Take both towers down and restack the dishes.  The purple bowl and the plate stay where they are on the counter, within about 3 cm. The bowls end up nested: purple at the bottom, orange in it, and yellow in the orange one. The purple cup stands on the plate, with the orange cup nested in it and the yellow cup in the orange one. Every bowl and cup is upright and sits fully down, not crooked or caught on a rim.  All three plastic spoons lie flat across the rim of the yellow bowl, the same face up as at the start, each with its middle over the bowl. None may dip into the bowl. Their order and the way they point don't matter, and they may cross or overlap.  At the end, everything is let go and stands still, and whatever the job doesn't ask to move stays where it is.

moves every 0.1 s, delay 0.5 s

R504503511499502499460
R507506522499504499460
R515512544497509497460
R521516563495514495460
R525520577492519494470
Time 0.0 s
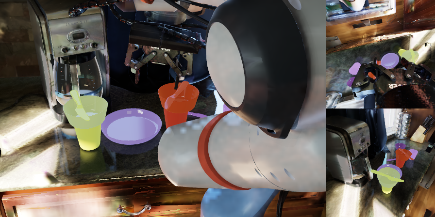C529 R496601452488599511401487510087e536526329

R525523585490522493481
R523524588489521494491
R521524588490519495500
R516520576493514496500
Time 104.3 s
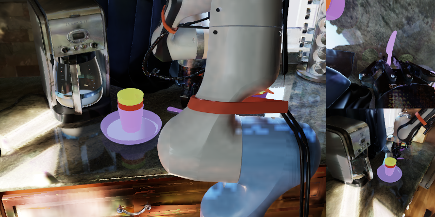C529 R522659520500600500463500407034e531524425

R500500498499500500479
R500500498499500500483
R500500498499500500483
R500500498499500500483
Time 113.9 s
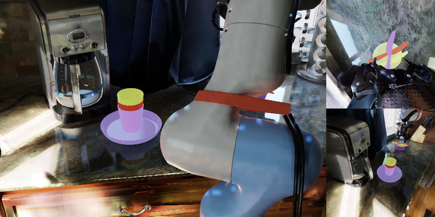C529 R577641544500600500488500401087e548535434

R496460490
R497481491
R497495491
R497500492
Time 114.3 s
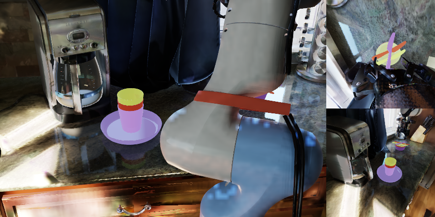C529 R578629546501600501488502401087e547533433

R497500492
R497500492
R498500494
R498499495
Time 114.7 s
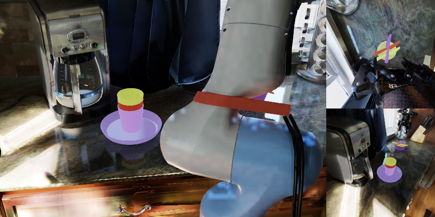C529 R578616546501600502488502401087e546530430

R498499497
R499499497
R499499498
R499499498
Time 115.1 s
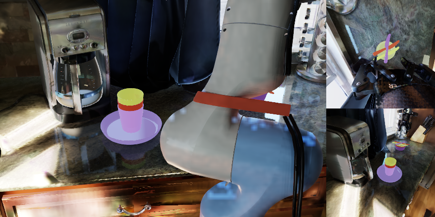C529 R577616545501600501488501401087e546530430

R498499498
R498499498
R498499498
R498499499
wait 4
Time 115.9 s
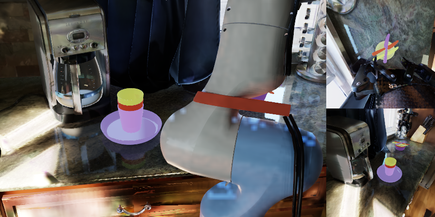C529 R577616544501600500488500401087e546530430

hold
hold
hold
hold
